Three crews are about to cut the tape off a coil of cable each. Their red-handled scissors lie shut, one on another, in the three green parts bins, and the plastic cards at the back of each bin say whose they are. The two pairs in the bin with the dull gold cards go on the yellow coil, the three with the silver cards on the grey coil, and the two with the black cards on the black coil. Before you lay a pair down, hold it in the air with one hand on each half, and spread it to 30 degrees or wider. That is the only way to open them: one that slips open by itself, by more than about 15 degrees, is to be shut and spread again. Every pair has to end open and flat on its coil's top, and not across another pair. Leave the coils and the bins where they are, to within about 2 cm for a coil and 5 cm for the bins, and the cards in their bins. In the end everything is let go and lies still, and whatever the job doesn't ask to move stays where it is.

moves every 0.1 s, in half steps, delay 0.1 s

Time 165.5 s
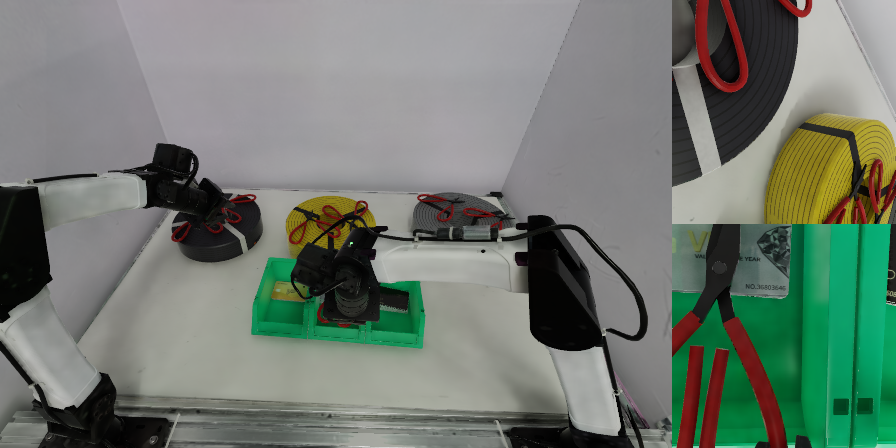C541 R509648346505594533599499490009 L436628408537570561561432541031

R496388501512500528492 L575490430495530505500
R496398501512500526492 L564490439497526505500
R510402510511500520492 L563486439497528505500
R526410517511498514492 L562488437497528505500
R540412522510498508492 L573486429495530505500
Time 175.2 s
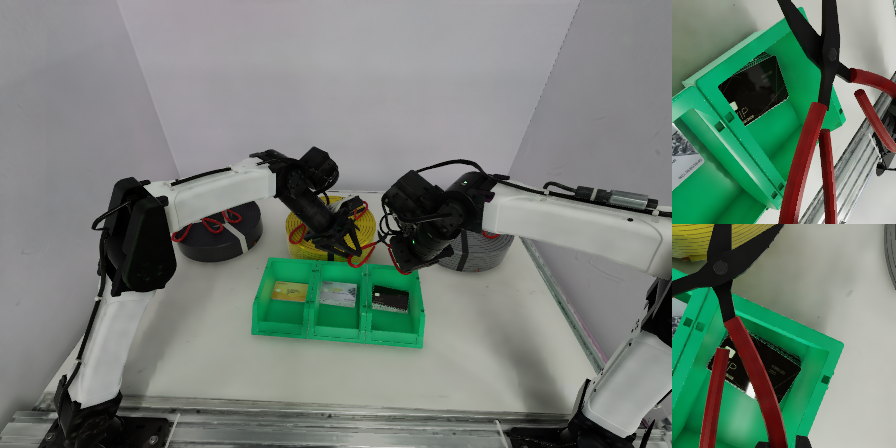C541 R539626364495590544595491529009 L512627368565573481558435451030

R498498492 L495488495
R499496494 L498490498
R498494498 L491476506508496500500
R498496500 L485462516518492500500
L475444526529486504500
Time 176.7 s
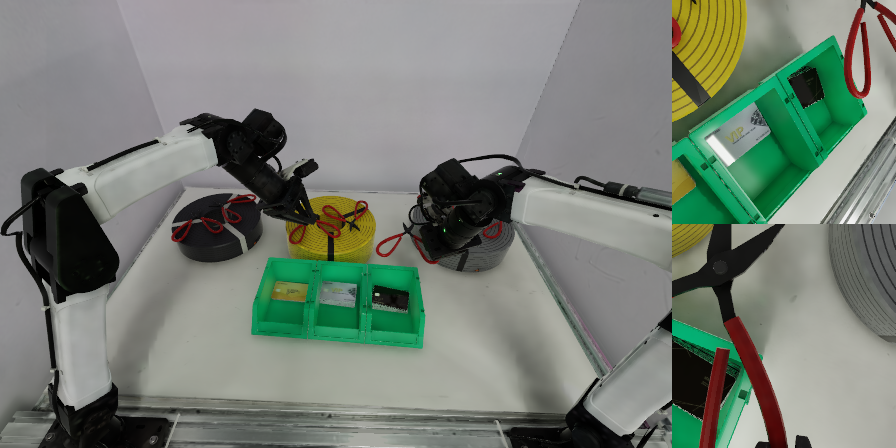C541 R554627371496590544596491527009 L489610376564577501565446446018

R569504542500496500492 L430480491500504502540
R557502535 L446484489500502502538
R553500536502498500492 L461490490500502502533
R551502536 L483492487502502500516
R565504543 L493494485
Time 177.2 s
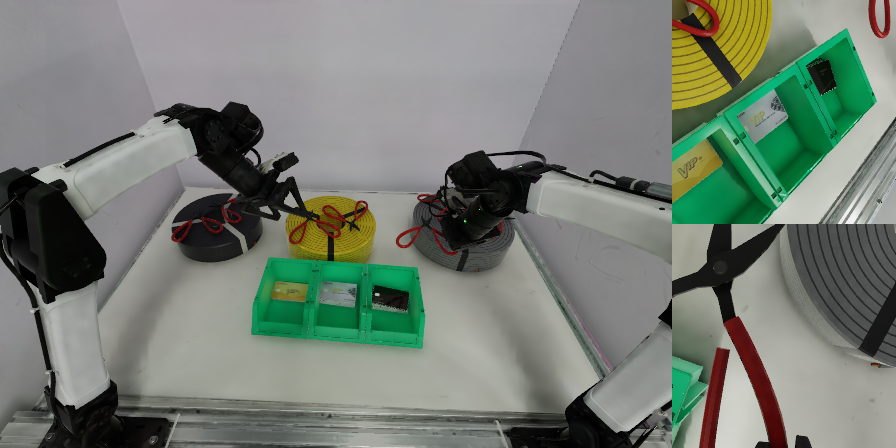C541 R567628379497590544596491526009 L478607378564577501565447445093

R555504535 L495492487
R555508537500498500492 L494494489
R552510540 L496492491
R562510550498496500492 L497494497
R551512544
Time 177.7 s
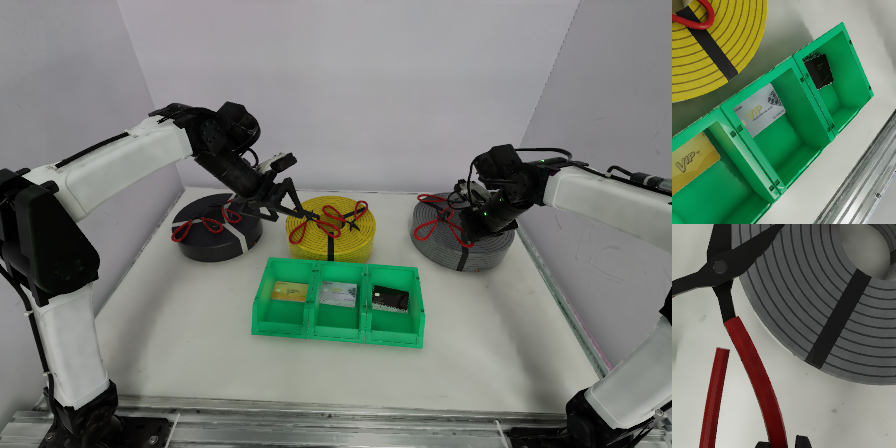C541 R579627385497589545596491525009 L477606376564577501564447445094

R551512548 L503504503
R550510551500496500492 L503504503
R562508558 L503504503
R550508551 L503504503
R547526547 L503504503
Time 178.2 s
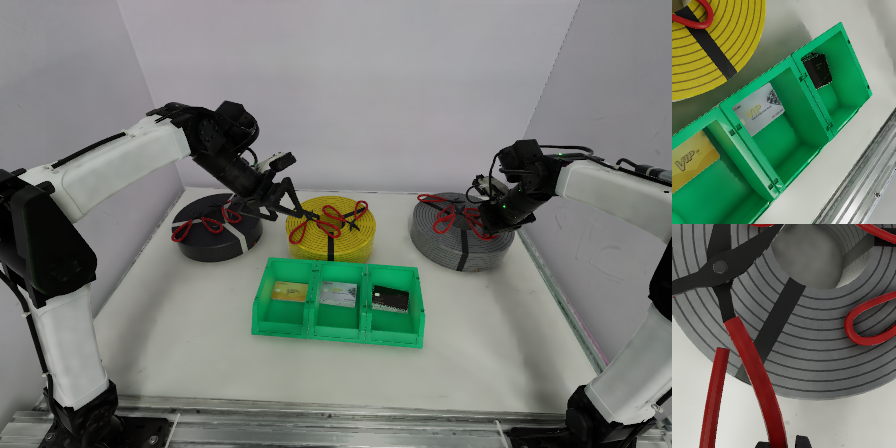C541 R590628391498590544597490524009 L477606376564577501564447444094

R538542543498496500492 L503504503
R527542537 L503502503
R519554531
R509556523
R499560516
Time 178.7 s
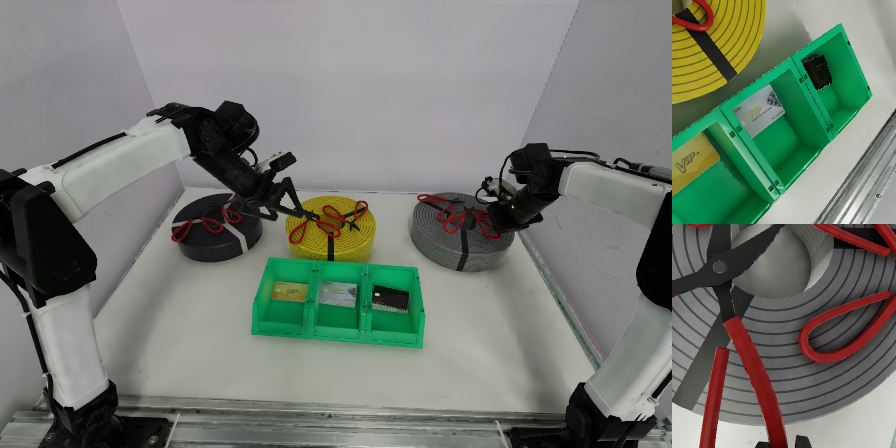C541 R600633397500590544597489523009 L477606376564577501564447444094

R498556511
R500554510
R501546512
R500546510
R500546508
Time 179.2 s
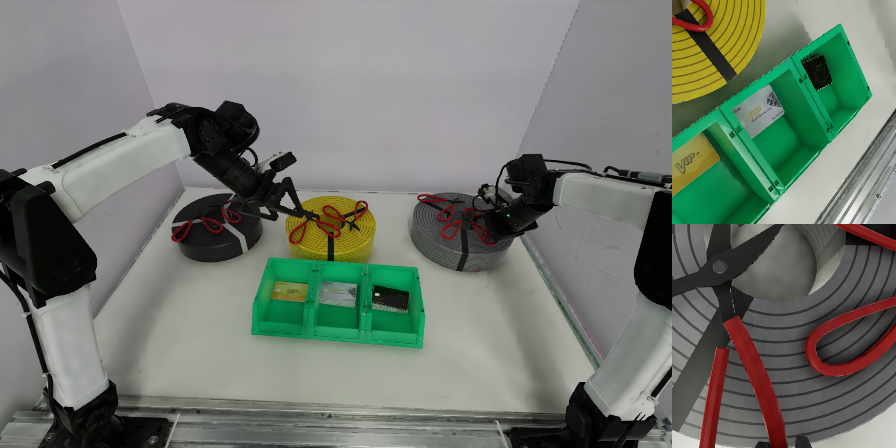C541 R599639398500589545596488524009 L477606376564577501564447444094

R501546506
R501544506
R501544504
R501540504
R501536504
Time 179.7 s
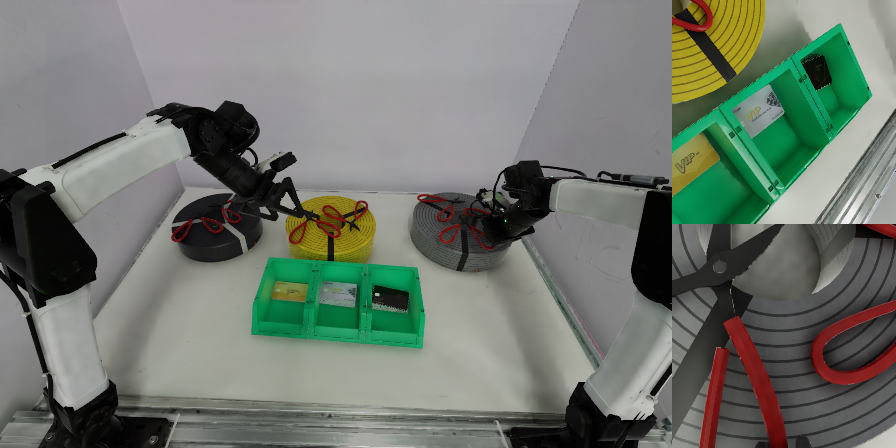C541 R599643398500589546596488524009 L477606376564577501564447444094

R501530504
R501528504
R500528502
R500528502495498503492
R500526500
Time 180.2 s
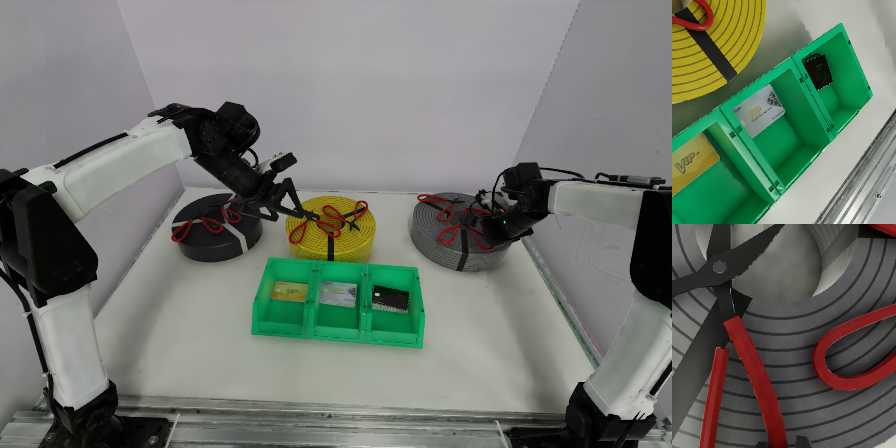C541 R599645398499589545596489524009 L478606376564577501564447444094

R500516500
hold
hold
hold
hold
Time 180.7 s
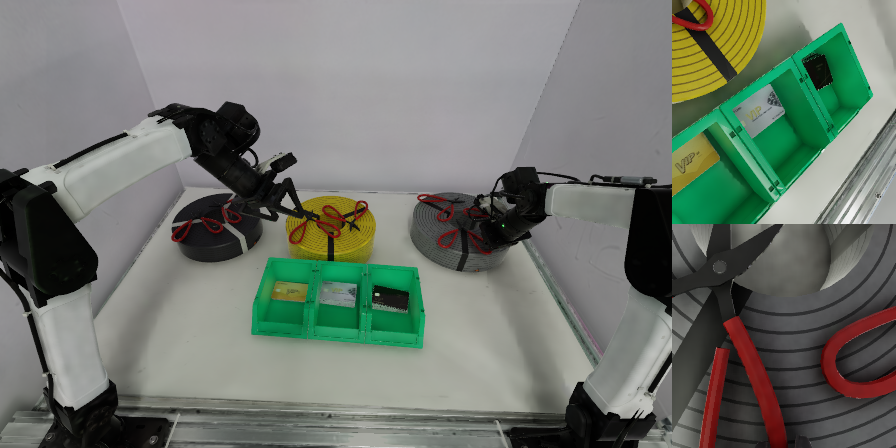C541 R599648398498590544596490525009 L478606376564577501564447444094

hold
R500498500500502500514
R500498500500502500508
R500498500500502500507
hold
hold
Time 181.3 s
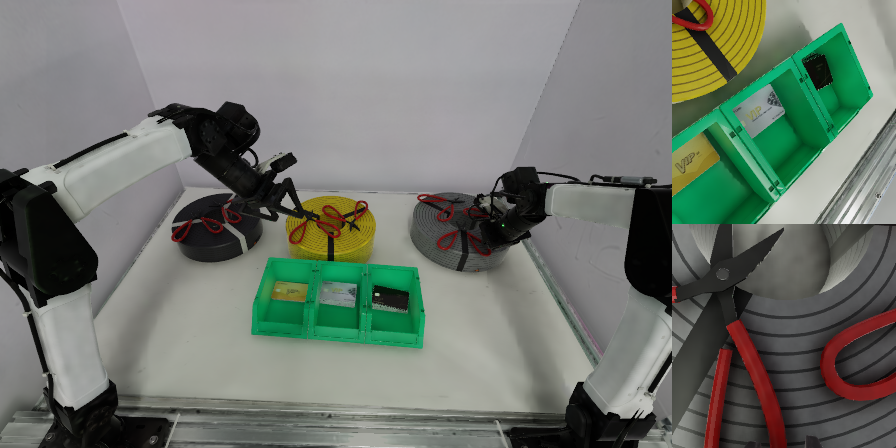C541 R599647399498590544596490525017 L478606376564577501564447444094

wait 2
R500476498506500501500
R498454498513500501500
R493426495521498502500
R490398492528498504500
R478390464515498503500
R466400438500500500500
R464426418484502499540
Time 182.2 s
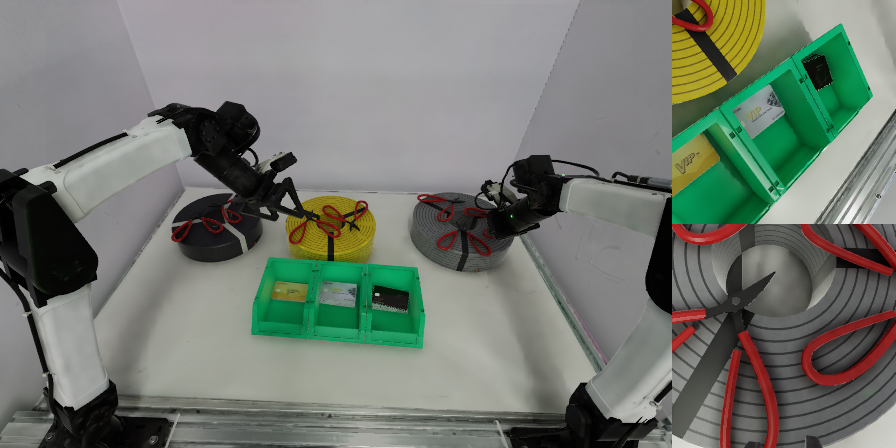C541 R599637398497585553596489524017 L478606376564577501564447444094

R460440412475502497540
R477462433479504496540
R496478452485504495539
R503490469491504496533
R506490478495502495516
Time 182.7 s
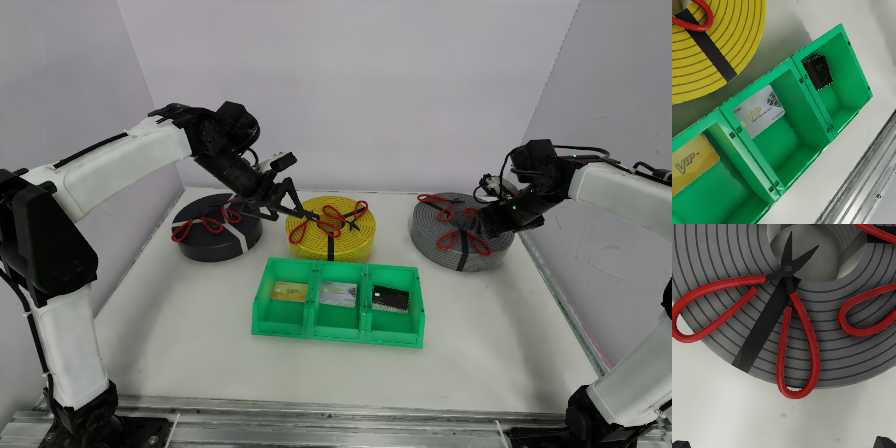C541 R593627388496589545596492525085 L478606376564577501564447444094

R505486485
R504486489
R502484491
R499486496
R498490498
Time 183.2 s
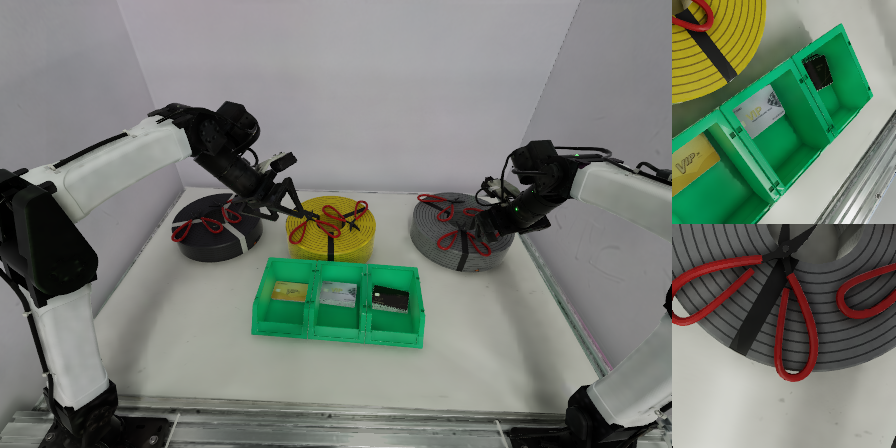C541 R593626386498590543597491524093 L478606376564577501564447444094

R498496502
hold
hold
hold
hold
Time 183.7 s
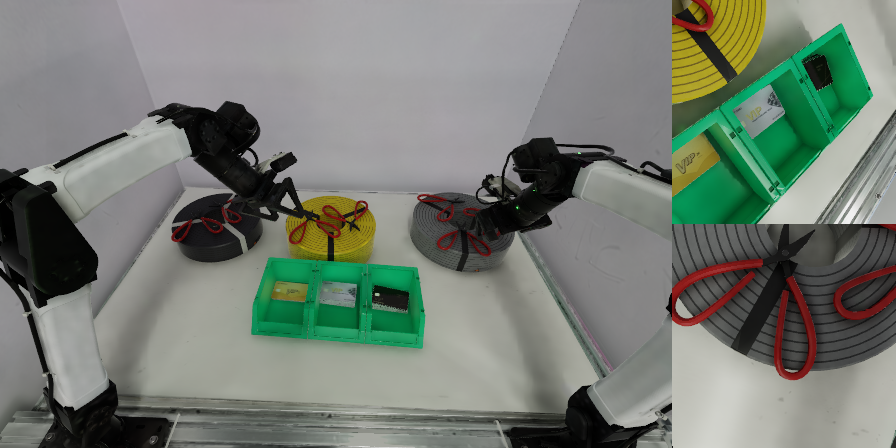C541 R593625386498590544596490524093 L478606376564577501564447444094

hold
hold
hold
hold
hold
